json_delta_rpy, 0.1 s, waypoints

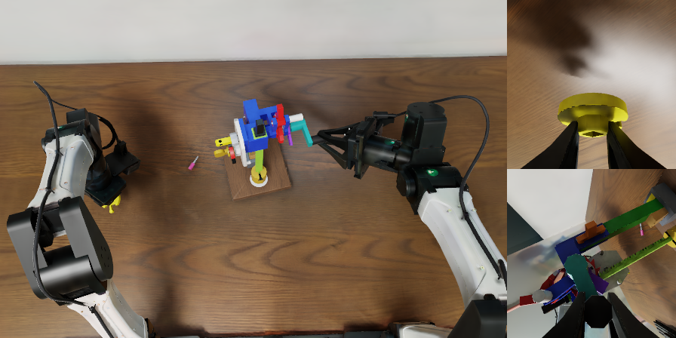R 388 -106 249, 46 82 -35, -47 -11 -88, 16. L 335 373 69, -13 13 -98, -60 -80 -2, 20. Camera 50 42 932, 38 -1 -93, -3 -100 0

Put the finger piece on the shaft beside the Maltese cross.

{"right": {"position": {"x": -0.4, "y": 0.2, "z": -0.2}, "rotation": {"roll": 0.3, "pitch": -0.1, "yaw": 0.0}, "grip": 0.00}, "left": {"position": {"x": 32.5, "y": -66.7, "z": 25.3}, "rotation": {"roll": -14.3, "pitch": -19.0, "yaw": -11.0}, "grip": 0.00}}
